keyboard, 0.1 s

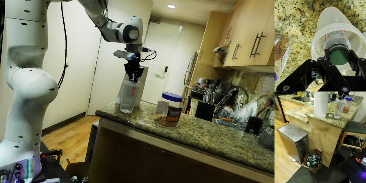R 11 151 1083, 19 96 20, -71 0 70, 38. Camera 344, 4 19 98, 97 -22 0

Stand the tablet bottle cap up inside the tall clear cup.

> f3 x38
